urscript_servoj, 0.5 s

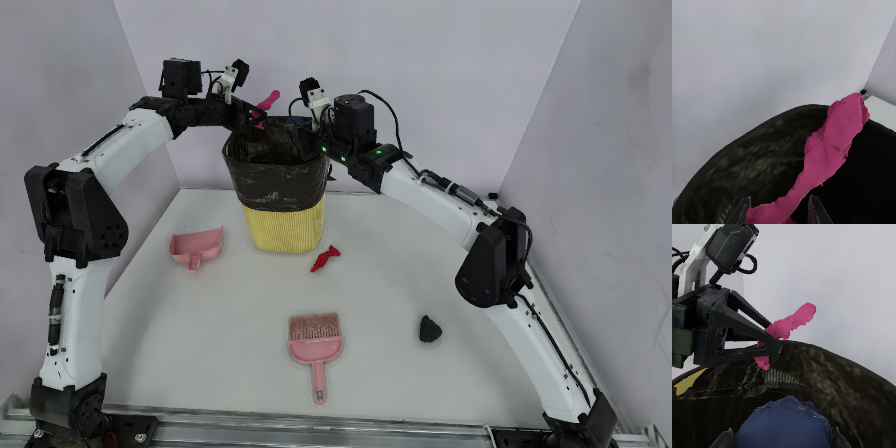R joints 44 143 147 -8 1 0, 516 89 363, 73 68 -7, 68 -73 0, 50. L joints -11 128 133 -24 31 8, 602 198 355, 71 -65 -29, -67 -74 2, 33. Camera -161 -12 682, 75 1 -66, 3 -100 2
servoj([0.7628, 2.4875, 2.5601, -0.1437, 0.0090, 0.0006]) # right
rq_move(123) # right
servoj([-0.1879, 2.2426, 2.3247, -0.4211, 0.5325, 0.1465]) # left
rq_move(166) # left

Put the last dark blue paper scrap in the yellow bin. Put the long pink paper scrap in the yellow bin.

servoj([0.7628, 2.4875, 2.5601, -0.1467, 0.0090, 0.0002]) # right
rq_move(232) # right
servoj([-0.1883, 2.2398, 2.3308, -0.4145, 0.5307, 0.1519]) # left
rq_move(255) # left
